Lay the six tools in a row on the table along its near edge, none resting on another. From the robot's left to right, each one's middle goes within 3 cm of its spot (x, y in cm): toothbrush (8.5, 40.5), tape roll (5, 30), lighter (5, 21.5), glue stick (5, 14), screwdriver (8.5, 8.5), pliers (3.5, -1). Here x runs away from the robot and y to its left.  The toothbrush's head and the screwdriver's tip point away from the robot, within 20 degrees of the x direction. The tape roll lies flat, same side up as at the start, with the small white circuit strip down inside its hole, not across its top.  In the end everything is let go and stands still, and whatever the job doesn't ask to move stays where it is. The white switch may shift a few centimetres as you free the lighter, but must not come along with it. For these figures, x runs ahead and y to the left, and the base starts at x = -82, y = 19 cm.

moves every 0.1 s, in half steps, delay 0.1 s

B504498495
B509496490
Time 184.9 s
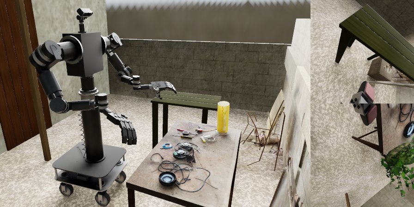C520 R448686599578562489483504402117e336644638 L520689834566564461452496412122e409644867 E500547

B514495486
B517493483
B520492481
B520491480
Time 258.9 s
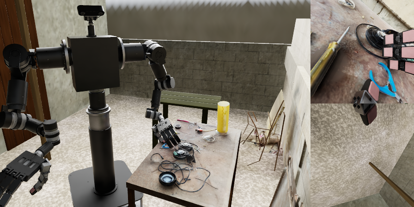C520 R351686466546562437417504444117e301644574 L526719641461569439421509560059e511632749 E500547

hold
hold
L500498500
L500496500
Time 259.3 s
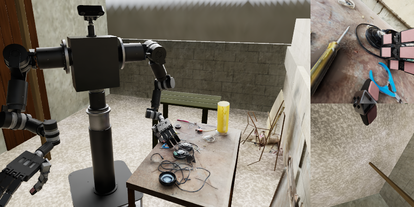C520 R351686466546562437417504444117e301644574 L526719641461569439421509561056e511632750 E500547

L502488501
L502482501
L499478502
L499472502
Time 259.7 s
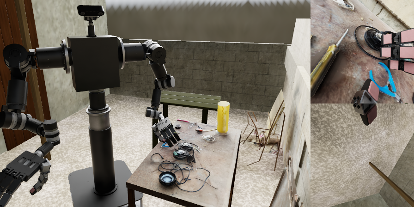C520 R351686466546562437417504444117e301644574 L526716641461569439421509560056e512630752 E500547

L503472512500506500500
L506472525497512501500
L505484518498508499500
L502498505
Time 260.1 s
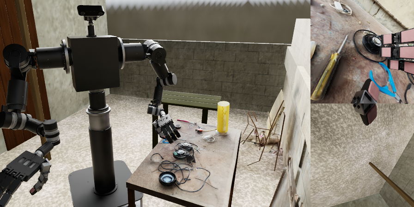C520 R351686466546562437417504444117e301644574 L527710644458569440424510565056e516626756 E500547

hold
hold
L504512515500504500500e507500499
L509532545502510501500e521498497
L514534549503510499500e524498496
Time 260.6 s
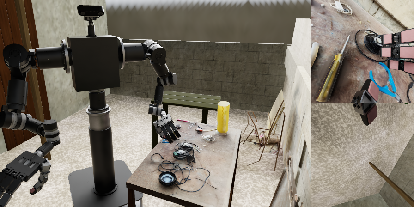C520 R351686466546562437417504444117e301644574 L527712648456568442426509567056e518626756 E500547

L508516524e511500496
L501502503
hold
hold
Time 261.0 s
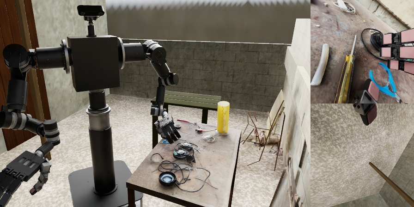C520 R351686466546562437417504444117e301644574 L529715652455569444428509569056e520625756 E500547

hold
L500506500
L500512500497500501500
L501512498
L501514498
L500510500
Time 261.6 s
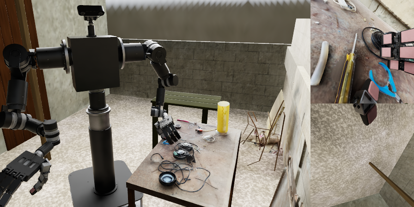C520 R351686466546562437417504444117e301644574 L529718652454568443428510569056e520627754 E500547

L500508500
L500506500
hold
L500500500500500500510
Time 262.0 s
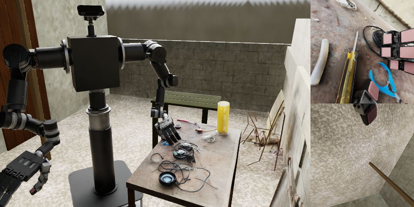C520 R351686466546562437417504444117e301644574 L529719652455568443428510569056e519628753 E500547

L500500500500500500510
L500500500500500500512
L499500502500500500510
hold
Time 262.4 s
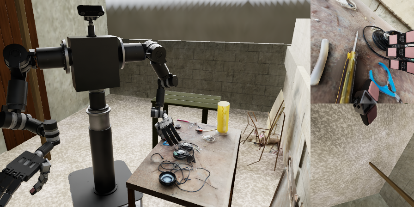C520 R351686466546562437417504444117e301644574 L529719652455568443428510569075e519628753 E500547

L498500504
L498496504
L499492502
L500484500
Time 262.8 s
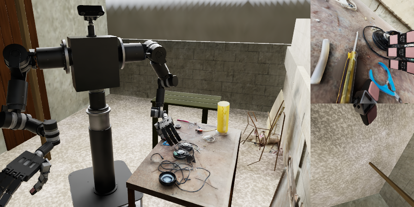C520 R351686466546562437417504444117e301644574 L528718652454568443428510569075e519627754 E500547

L500478500
L498468504
L496462505
L486446515
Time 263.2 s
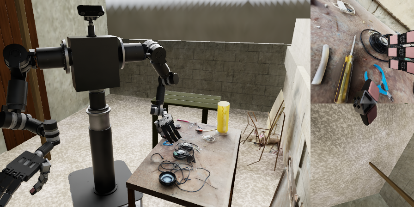C520 R351686466546562437417504444117e301644574 L528713652455568443428510569075e520623758 E500547

L476430526
L462426541
L453426550
L448432557
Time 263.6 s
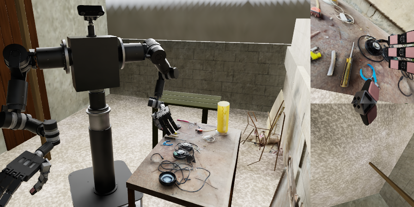C520 R351686466546562437417504444117e301644574 L521697659455568443428510569075e520612769 E500547

L443434561e474432552
L446436560e476432548
L448440561
L470468534
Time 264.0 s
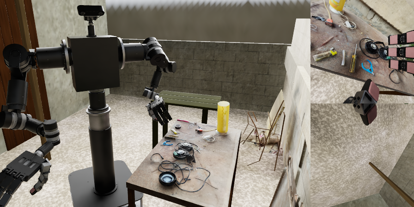C520 R351686466546562437417504444117e301644574 L510682671455568443428510569075e516599779 E500547

L493496510
hold
hold
hold
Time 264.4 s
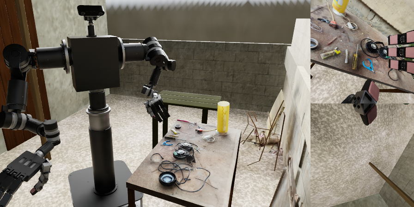C520 R351686466546562437417504444117e301644574 L507680674455568443428510569075e515595781 E500547

hold
hold
hold
hold
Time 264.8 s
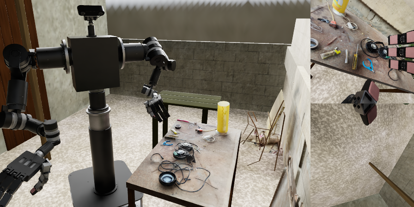C520 R351686466546562437417504444117e301644574 L507680674455568443428510569075e515594781 E500547

hold
hold
hold
hold
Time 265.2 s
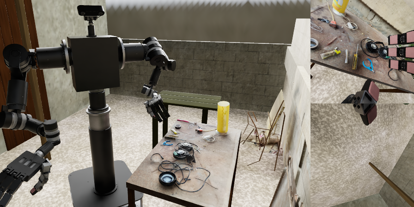C520 R351686466546562437417504444117e301644574 L507680674455568443428510569075e515594782 E500547

hold
hold
hold
hold
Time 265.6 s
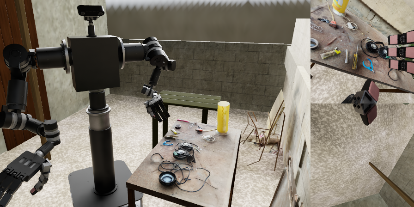C520 R351686466546562437417504444117e301644574 L507680674455568443428510569075e515594782 E500547

done
